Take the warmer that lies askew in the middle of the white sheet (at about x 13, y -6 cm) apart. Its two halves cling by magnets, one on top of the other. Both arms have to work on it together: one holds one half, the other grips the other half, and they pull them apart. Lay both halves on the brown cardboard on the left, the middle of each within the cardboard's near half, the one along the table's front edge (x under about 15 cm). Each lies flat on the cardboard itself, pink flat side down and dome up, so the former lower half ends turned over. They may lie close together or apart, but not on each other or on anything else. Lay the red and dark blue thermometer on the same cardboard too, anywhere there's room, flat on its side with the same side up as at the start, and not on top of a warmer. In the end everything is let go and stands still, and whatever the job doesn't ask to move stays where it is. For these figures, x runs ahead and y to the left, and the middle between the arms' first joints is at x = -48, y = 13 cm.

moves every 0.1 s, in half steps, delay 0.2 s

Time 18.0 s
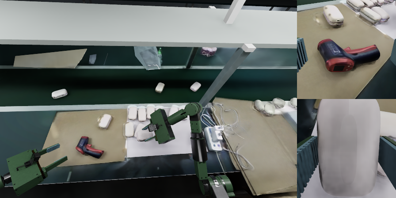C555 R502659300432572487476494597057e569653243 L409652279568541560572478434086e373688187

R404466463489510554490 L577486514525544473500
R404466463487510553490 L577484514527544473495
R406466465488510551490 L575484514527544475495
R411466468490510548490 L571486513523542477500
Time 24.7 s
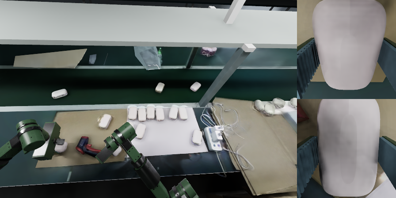C555 R460679289480597517565500576057e532649233 L386676288482598497514499401057e346633233

R502518500 L496526500
R502510500 L498516500
R500506500 L498508500
hold
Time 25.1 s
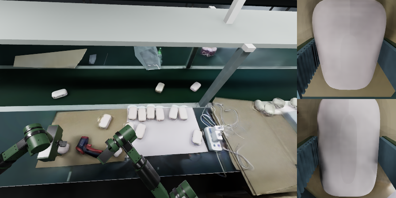C555 R460684288480597517565500576057e533651232 L385684288482598497514499401057e344636231

hold
hold
hold
R500500500500502498517 L500500500500500500518
R500500500500502498517 L500500500500500500518
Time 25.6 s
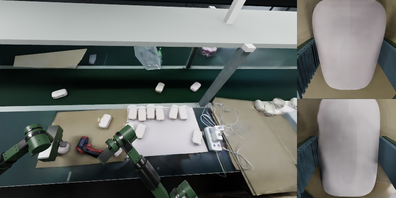C555 R460684288480597517565500576057e533652232 L385684288482598497514499401057e344636231

R500500500500500500512 L500500500500500500513
hold
hold
hold
